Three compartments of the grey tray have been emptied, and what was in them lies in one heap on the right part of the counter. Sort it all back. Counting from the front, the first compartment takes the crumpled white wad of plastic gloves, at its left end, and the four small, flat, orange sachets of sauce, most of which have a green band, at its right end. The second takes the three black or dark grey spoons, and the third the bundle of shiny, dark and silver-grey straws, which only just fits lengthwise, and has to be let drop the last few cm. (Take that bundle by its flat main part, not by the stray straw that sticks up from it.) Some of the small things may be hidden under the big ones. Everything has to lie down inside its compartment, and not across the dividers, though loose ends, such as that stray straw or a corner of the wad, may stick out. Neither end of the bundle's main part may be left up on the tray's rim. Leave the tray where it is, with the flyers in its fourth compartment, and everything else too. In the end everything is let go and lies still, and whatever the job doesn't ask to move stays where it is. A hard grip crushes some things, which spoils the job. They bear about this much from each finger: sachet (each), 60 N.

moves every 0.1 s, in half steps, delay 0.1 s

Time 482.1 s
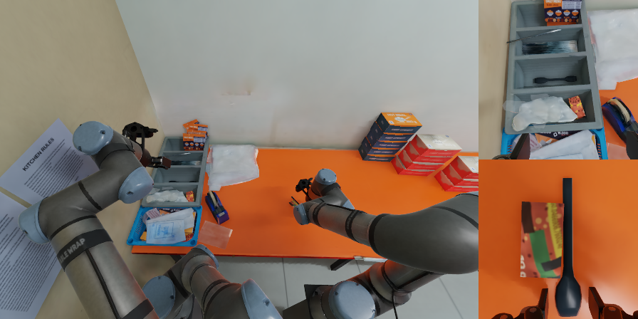C548 R588742372500600500583501556034 L424642368504589546600498495088

R500498502500500500466
R502498500500500500475
R500498500500500500475
R500498500500500500475
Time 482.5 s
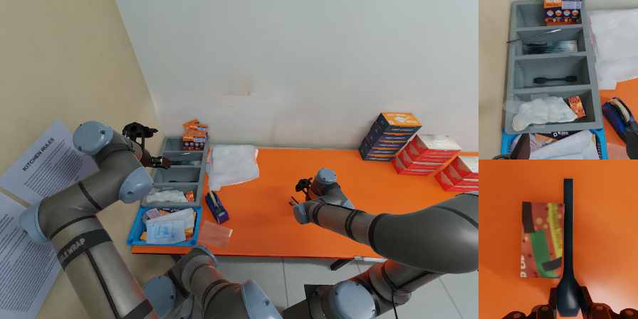C548 R589742372500600499583501556026 L424642368504589546600498495088

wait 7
R500500502
R500488502
R500476502
R500464500
R502458500
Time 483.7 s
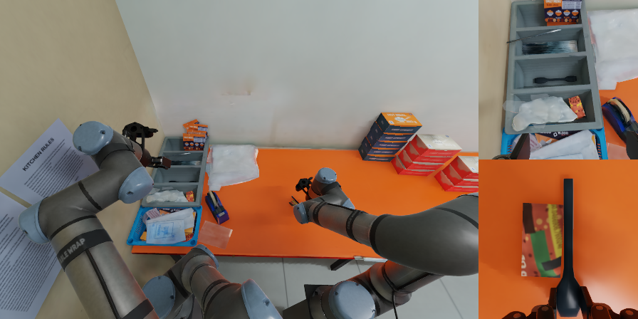C548 R588740372500600499583501556026 L424642368504589546600498495088

R502454498
R502452498
R502464498
R500474500
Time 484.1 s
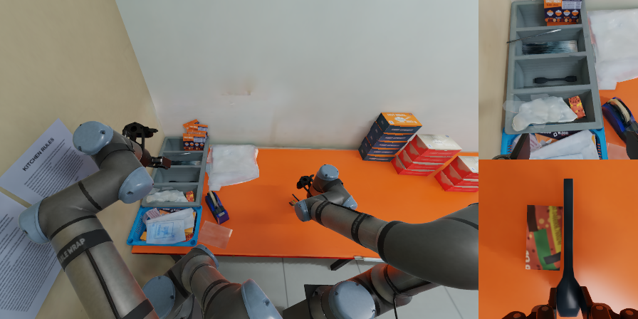C548 R589735372500600499583501556026 L424642368504589546600498495088

R500486500
R500492500
hold
hold
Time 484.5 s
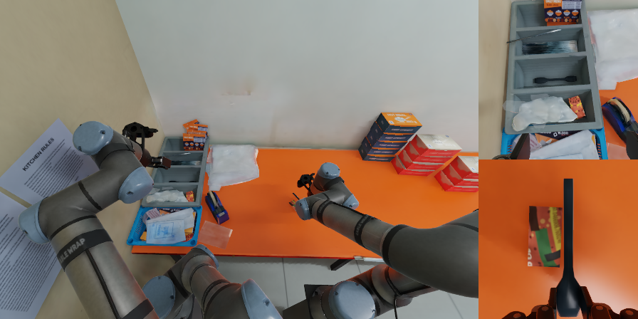C548 R588733372500600499583501556026 L424642368504589546600498495088

hold
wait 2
R495500505500498500490
R479494525502494502490
R452486553502488502490
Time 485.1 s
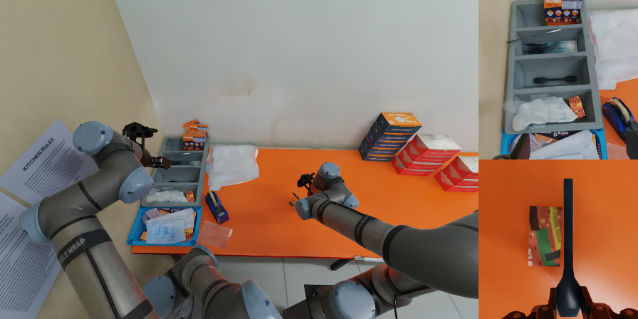C548 R588732372500600500583501556026 L424642368504589546600498495088

R418476586503480504490
R379466618503474504490
R338458645503466505490
R299452663504460507490
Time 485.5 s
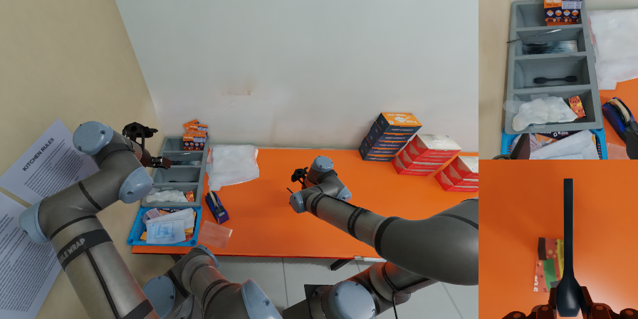C548 R580730381498600501579501561026 L424642368504589546600498495088

R333464630503466505490
R303462636504462507490
R273462638504458507490
R312472608503466505490
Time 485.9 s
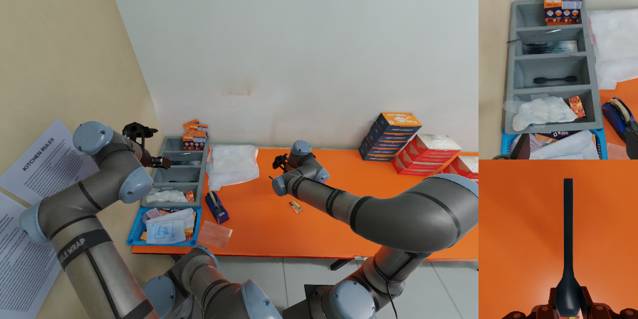C548 R555724401495600502567502574026 L424642368504589546600498495088

R274470611503460505490
R238472608504454507490
R284478583503462505490
R247480580504458507490
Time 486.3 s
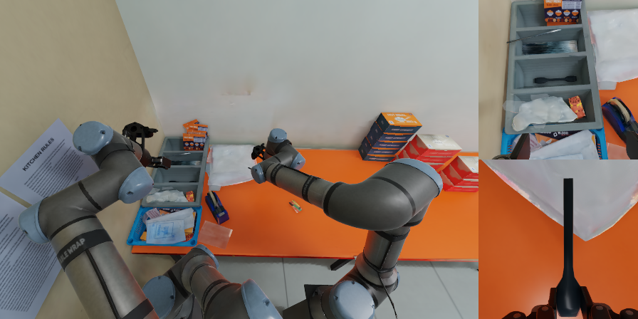C548 R527719415492600503553502585026 L424642368504589546600498495088

R220482567504454507490
R273488548504462507490
R244490538504458507490
R229494521504456507490
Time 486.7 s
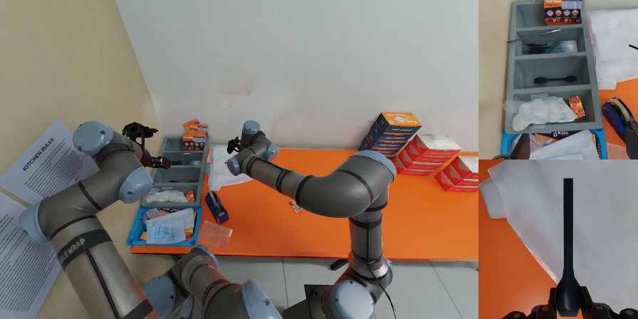C548 R501717423489599503540502592026 L424642368504589546600498495088

R282498512501464506490
R263502499501462506490
R260506484502460508490
R251508471504458507490
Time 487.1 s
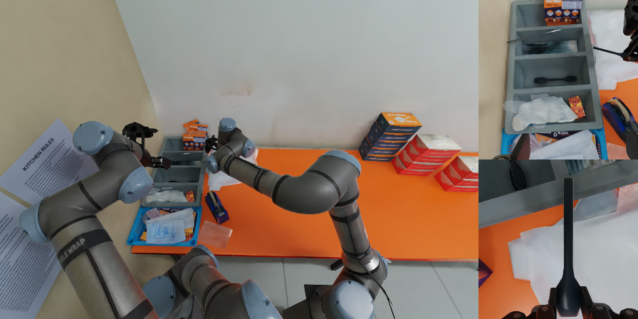C548 R472716425486599502524502597026 L424642368504589546600498495088

R257510460504460507490
R283512454503464505490
R321512455501470506490
R370512461501478504490
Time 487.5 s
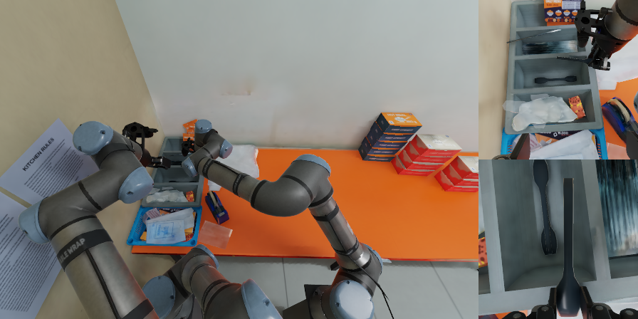C548 R444716421482598501508501600026 L424642368504589546600498495088

R417510472500486502490
R452510483500492502490
R475508489
R487508495
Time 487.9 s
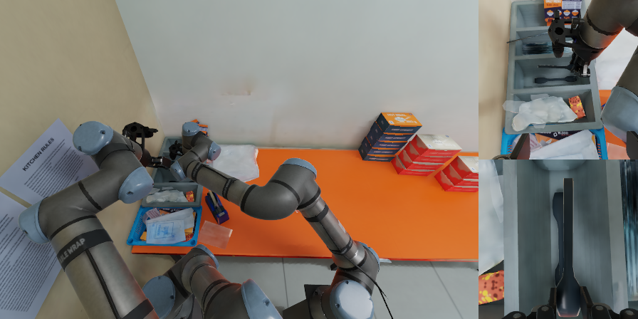C548 R432717418481598500501500600026 L424642368504589546600498495088

R493506495
R495506497
R498506498
R498504498
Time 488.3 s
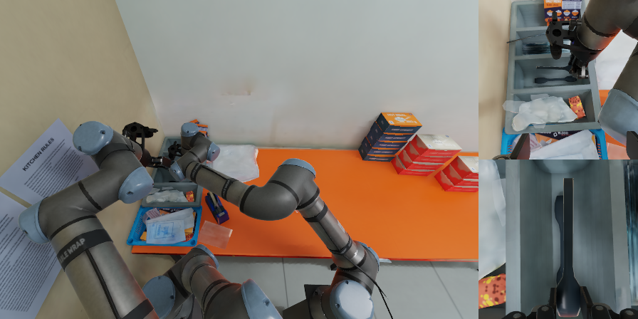C548 R431717417481598500500500600026 L424642368504589546600498495088

hold
hold
hold
hold
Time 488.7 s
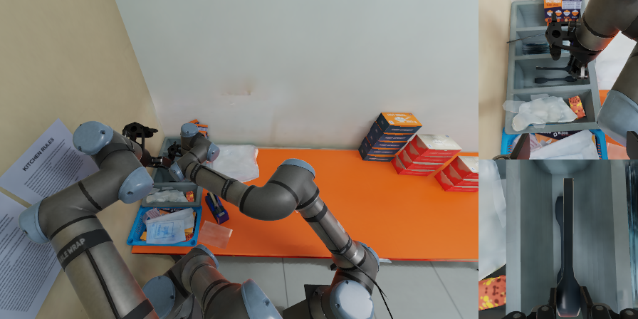C548 R430718417481598500500500600026 L424642368504589546600498495088

hold
R502512500
R502524500
R502536502
R500542502
R500546502
R500548502
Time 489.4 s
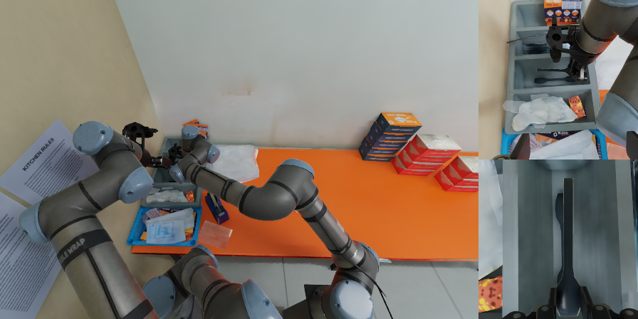C548 R430721417481598500500500600026 L424642368504589546600498495088

R502550502
R502550500
R502540500
R500532500
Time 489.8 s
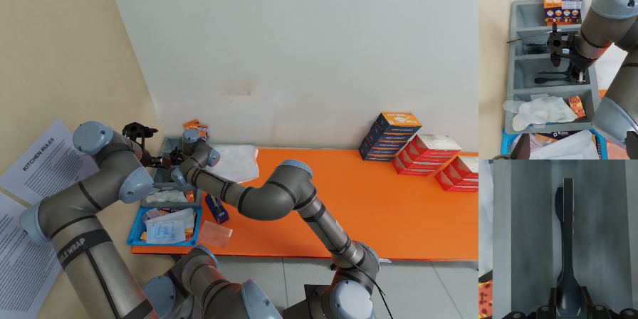C548 R430727417481598500500500600026 L424642368504589546600498495088

R500526502
R500520502
R500516502
R500510502500500500514
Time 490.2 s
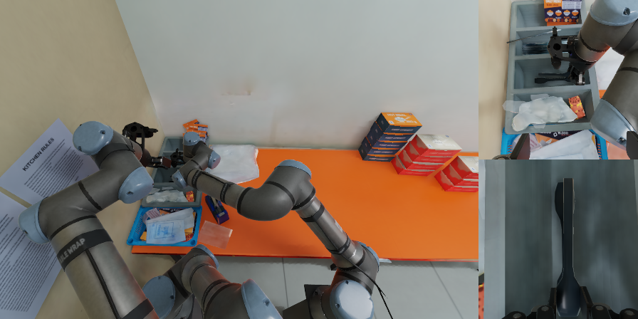C548 R430730417481598500500500600026 L424642368504589546600498495088

R502506502500500500507
R502504500500500500507
R502502500500500500507
R504490501500500500507
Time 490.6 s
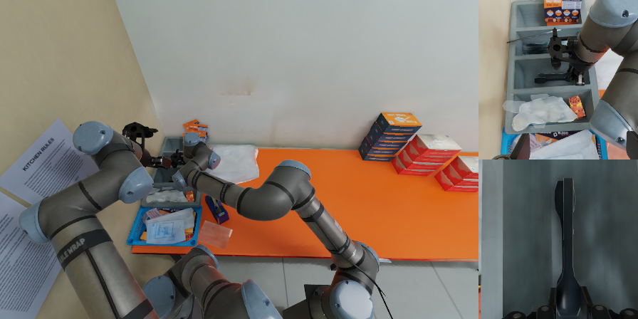C548 R431732417481598500500500600036 L424642368504589546600498495088

R508476500
R511464502
R513452502
R515446501
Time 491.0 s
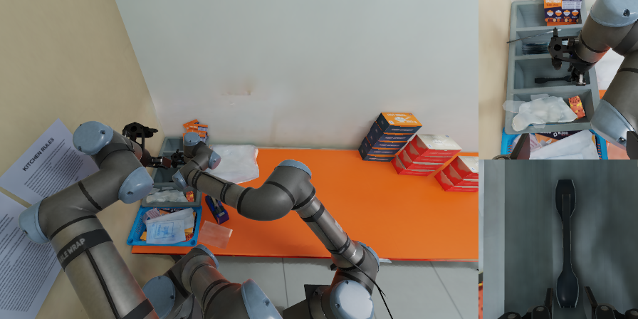C548 R431730417481598499500501600033 L424642368504589546600498495088

R513454502
R513452502500500500522
R513452502500500500522
R513448502500500500522
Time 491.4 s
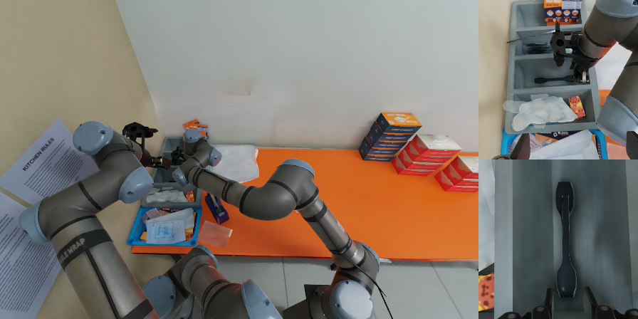C548 R433726417481598499500501600033 L424642368504589546600498495088

R511450502500500500522
R509460502500500500513
R507470503
R505478503
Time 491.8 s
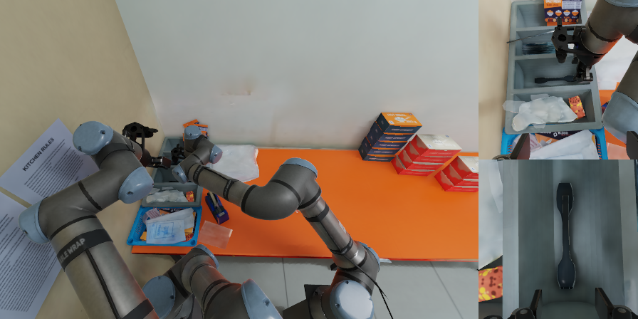C548 R434721417482598499500501600055 L424642368504589546600498495088

R502484502
R500486502
R500490502
R500492502
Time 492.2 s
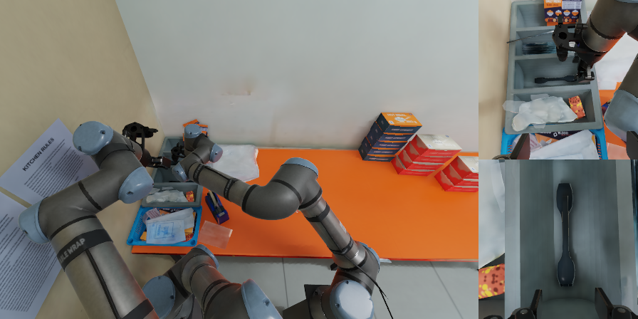C548 R434720417482598499500501600054 L424642368504589546600498495088

hold
hold
hold
hold
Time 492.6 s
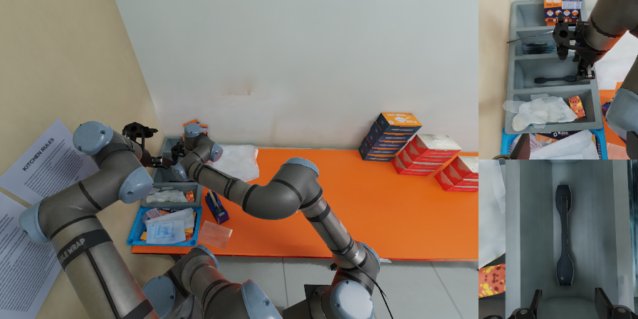C548 R434718417481598499500501600054 L424642368504589546600498495088

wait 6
R506502501
R528502507500506500500
R562502514500514498500
R605500524499522496500
R649498531497532495500
R694500530496540493500
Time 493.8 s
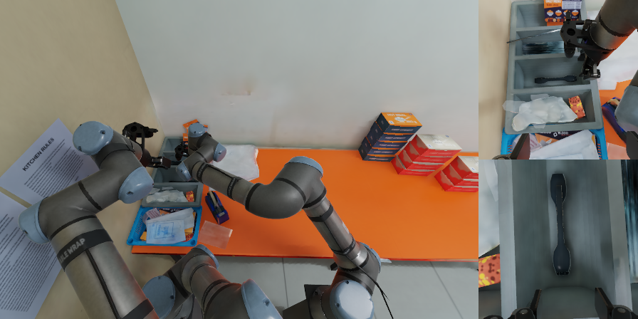C548 R441719419482598500505501600054 L424642368504589546600498495088

R734504526496548493500
R770508514496554491500
R718506507496544493500
R737510491496548493500
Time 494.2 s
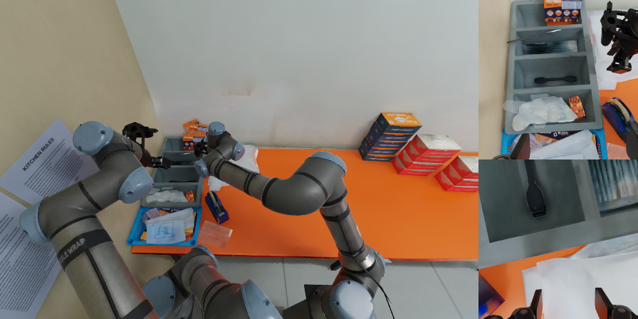C548 R467720422485599501523502597054 L424642368504589546600498495088

R758516472494552491500
R709514474496542493500
R738518456496548493500
R758524433496552491500
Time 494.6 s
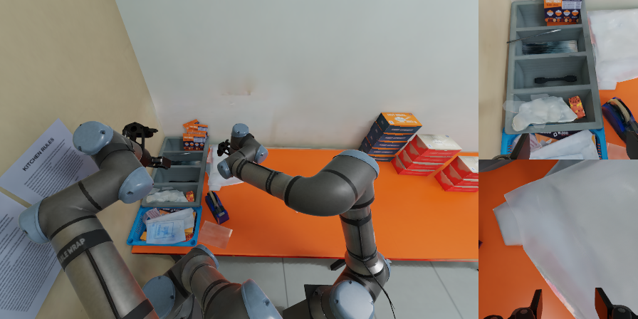C548 R498721420489599502544503590054 L424642368504589546600498495088

R707520442496542493500
R729526421496546493500
R739532400494550493500
R691526416496540493500
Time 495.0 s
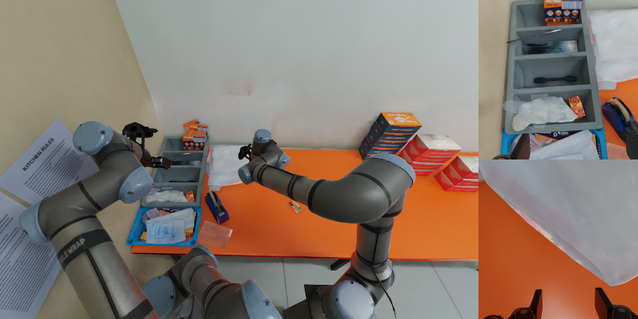C548 R522724413492600502559503581054 L424642368504589546600498495088

R704532397496544493500
R705536383496544493500
R708540368496548493500
R700542361496546493500
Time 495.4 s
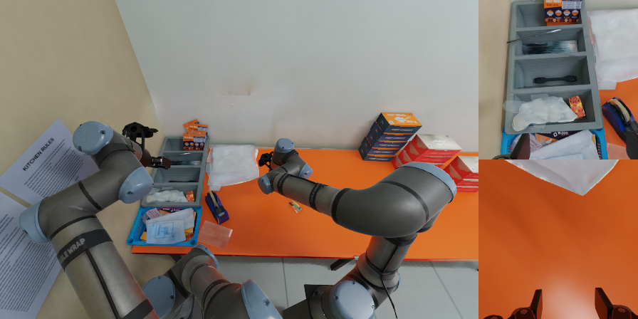C548 R551728399496600501574502567054 L424642368504589546600498495088

R677540368496542493500
R646534385497536495500
R605526413497526496500
R568516441497516496500
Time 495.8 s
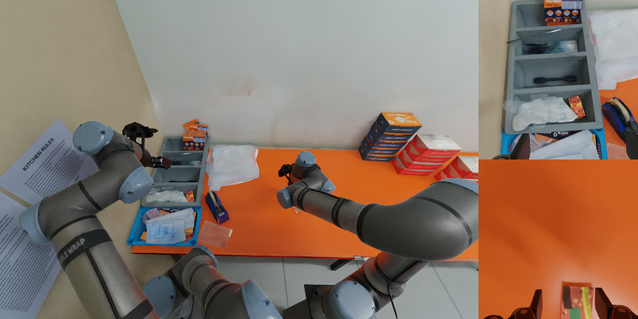C548 R571733384499600500584501554054 L424642368504589546600498495088

R538510466500510498500
R521504481
R511502492
R505500497
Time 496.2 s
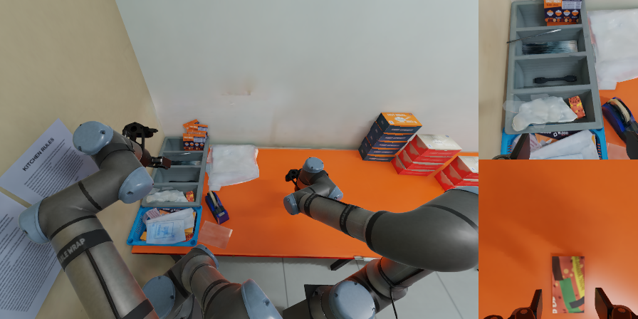C548 R575734380499600500586501550054 L424642368504589546600498495088

hold
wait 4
R500512500
R500524500
R500526500
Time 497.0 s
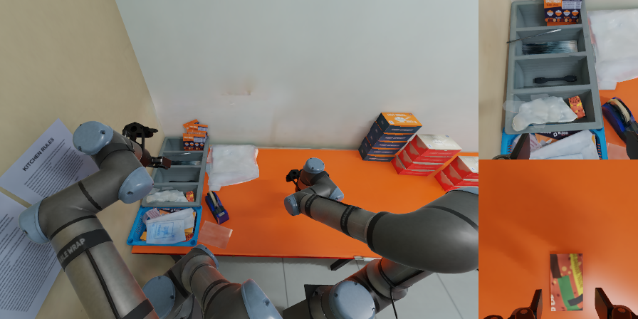C548 R576734380500600500587500550054 L424642368504589546600498495088

R500534500
R500540500
R500534500
R500532498
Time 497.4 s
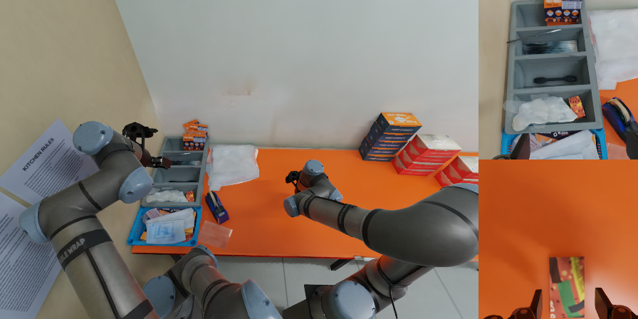C548 R576738380499600500587500550054 L424642368504589546600498495088

R500526498
R500522498
R500518498
R500512498
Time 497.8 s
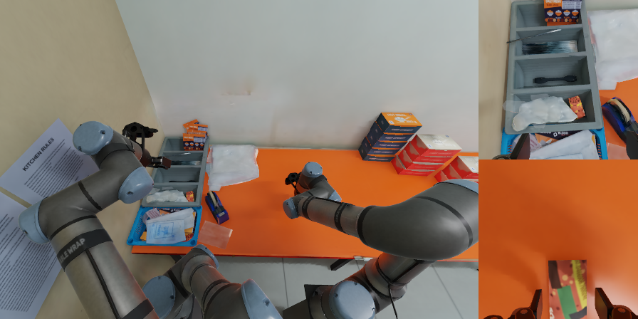C548 R576741380499600500587500550054 L424642368504589546600498495088

R500508498
R500506500498498500460
R500504500498498500460
R500504500498498500460
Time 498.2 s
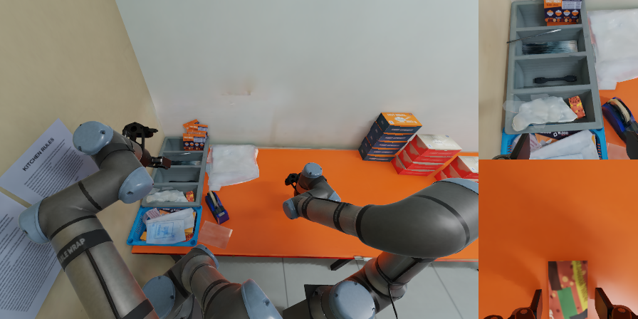C548 R576742380500600500587500550054 L424642368504589546600498495088

hold
R498500500500500500460
R500500500500500500465
R500500498500500500465
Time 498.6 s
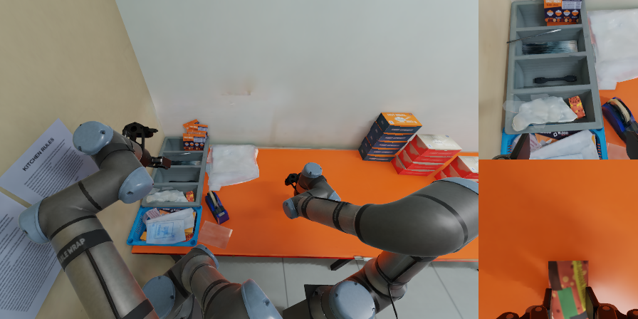C548 R576742380499600500586501550035 L424642368504589546600498495088

R500500498500500500465
hold
hold
hold
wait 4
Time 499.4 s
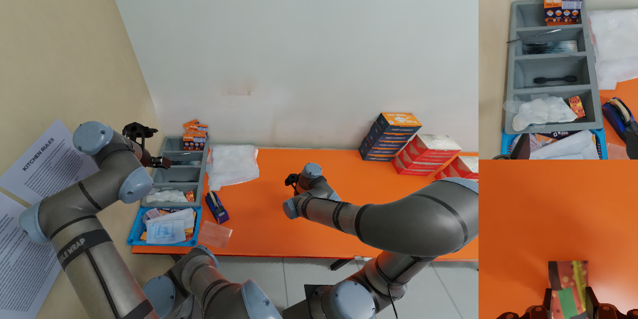C548 R576742379499600500586501550035 L424642368504589546600498495088

hold
R498486502
R500474502
R500464502
R499456504
R500452502
R500450502
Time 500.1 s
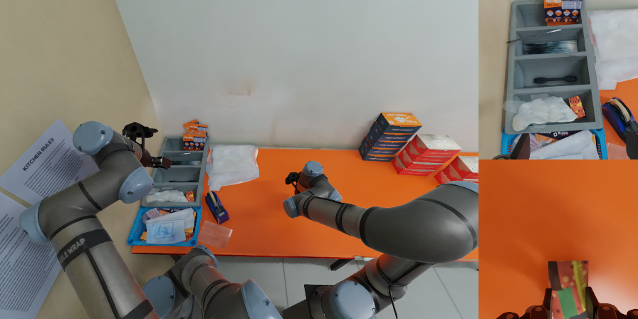C548 R576739379499600500586501550035 L424642368504589546600498495088

R500450502
R500458502
R500470502
R500482502
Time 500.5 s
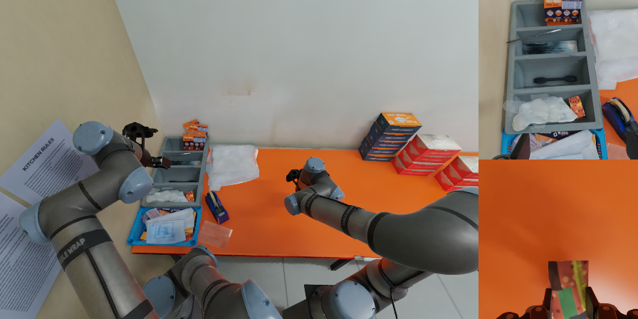C548 R576732379499600500586501550035 L424642368504589546600498495088

R500490502
R500494502
hold
hold
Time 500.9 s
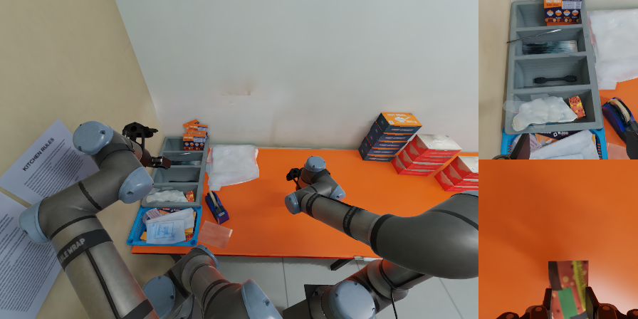C548 R576731380499600500586501550035 L424642368504589546600498495088

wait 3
R489500508
R459492527500504500490
R412482557500510502490
R352470585501516504490
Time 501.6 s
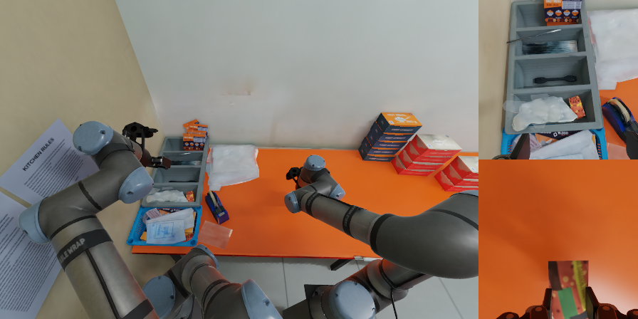C548 R573730382499600500587501550035 L424642368504589546600498495088

R288458611501522506490
R316464590501518506490
R268460594502520508490
R220456590500524508490
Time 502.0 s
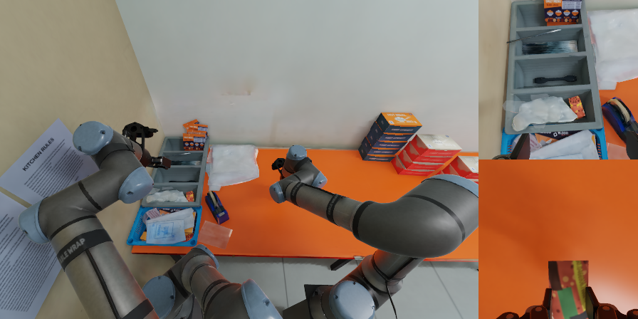C548 R555726393497600501590502543035 L424642368504589546600498495088

R267464568499520506490
R214462560500524508490
R285474538499518506490
R232470526497522507490
